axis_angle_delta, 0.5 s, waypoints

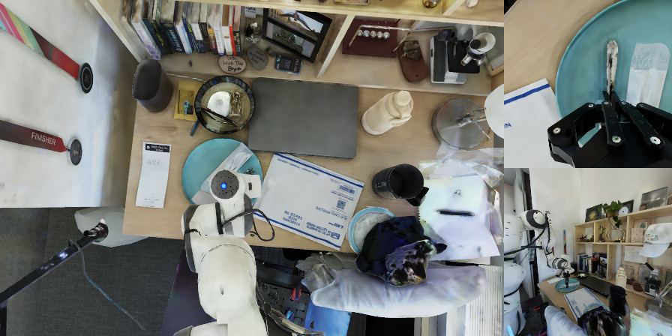R 426 165 26, 0 0 -100, 51 86 0, 8. Camera 392 91 1285, 9 2 -100, 22 -97 0

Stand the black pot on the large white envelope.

position: -0.1 -0.2 2.3; rotation: -0.73 0.51 0.44 0.5; gripper: 6.0
